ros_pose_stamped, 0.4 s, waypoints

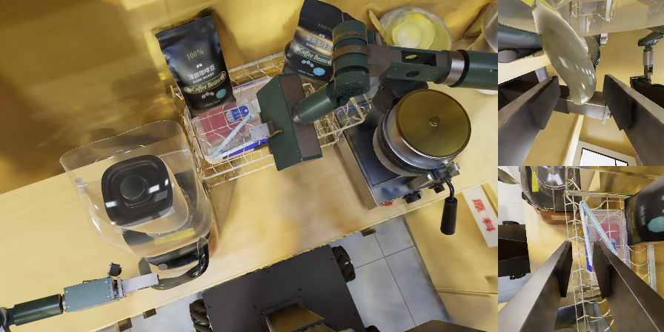R 470 -33 374, 20 37 -91, 98 -8 18, 22. L 294 278 252, -9 -96 -26, -2 -26 97, 47. Camera 232 78 1070, 27 -10 -96, -34 -94 0
right_pose: {position: {x: 0.4704, y: -0.0325, z: 0.3743}, orientation: {x: -0.707, y: -0.674, z: -0.204, w: 0.067}}
right_gripper: {position: 0.0215}
left_pose: {position: {x: 0.2937, y: 0.2778, z: 0.2518}, orientation: {x: 0.793, y: -0.034, z: -0.029, w: 0.607}}
left_gripper: {position: 0.0470}

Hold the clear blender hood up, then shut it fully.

right_pose: {position: {x: 0.4702, y: -0.0323, z: 0.3743}, orientation: {x: -0.706, y: -0.675, z: -0.204, w: 0.067}}
right_gripper: {position: 0.0216}
left_pose: {position: {x: 0.2930, y: 0.2759, z: 0.2518}, orientation: {x: 0.793, y: -0.034, z: -0.030, w: 0.607}}
left_gripper: {position: 0.0366}
